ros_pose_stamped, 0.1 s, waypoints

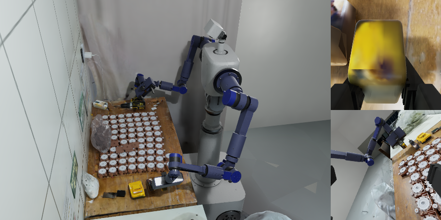R 442 -56 256, -15 99 -4, 74 9 -66, 80. L 402 540 52, 12 -51 -85, -98 -17 -4, 23. Camera 515 1619 1291, -9 -82 -56, -99 11 0
right_pose: {position: {x: 0.4424, y: -0.0558, z: 0.2558}, orientation: {x: -0.633, y: -0.344, z: -0.236, w: 0.653}}
right_gripper: {position: 0.0801}
left_pose: {position: {x: 0.4025, y: 0.5398, z: 0.0524}, orientation: {x: 0.733, y: -0.623, z: 0.221, w: 0.164}}
left_gripper: {position: 0.0228}

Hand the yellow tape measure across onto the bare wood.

right_pose: {position: {x: 0.4419, y: -0.0547, z: 0.2528}, orientation: {x: -0.634, y: -0.345, z: -0.232, w: 0.652}}
right_gripper: {position: 0.0804}
left_pose: {position: {x: 0.4026, y: 0.5399, z: 0.0459}, orientation: {x: 0.732, y: -0.625, z: 0.219, w: 0.162}}
left_gripper: {position: 0.0000}
